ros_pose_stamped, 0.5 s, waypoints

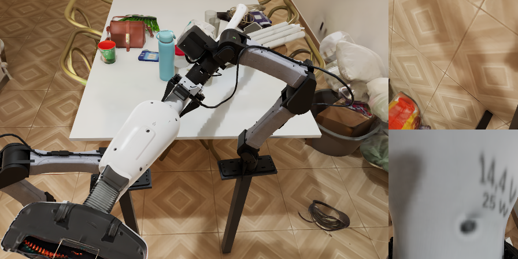R -4 47 324, -33 68 -65, 47 72 51, 61. L -119 405 -247, -45 -36 -82, 80 24 -55, 94. Camera -647 102 907, 68 -13 -72, -16 -99 3
right_pose: {position: {x: -0.0036, y: 0.0473, z: 0.3244}, orientation: {x: -0.167, y: -0.894, z: -0.333, w: 0.250}}
right_gripper: {position: 0.0608}
left_pose: {position: {x: -0.1195, y: 0.4047, z: -0.2468}, orientation: {x: -0.544, y: -0.783, z: 0.289, w: 0.089}}
left_gripper: {position: 0.0940}

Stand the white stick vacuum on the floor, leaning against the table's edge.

right_pose: {position: {x: -0.0438, y: 0.0635, z: 0.2979}, orientation: {x: -0.104, y: -0.909, z: -0.338, w: 0.218}}
right_gripper: {position: 0.0193}
left_pose: {position: {x: -0.1195, y: 0.4046, z: -0.2467}, orientation: {x: -0.544, y: -0.783, z: 0.289, w: 0.089}}
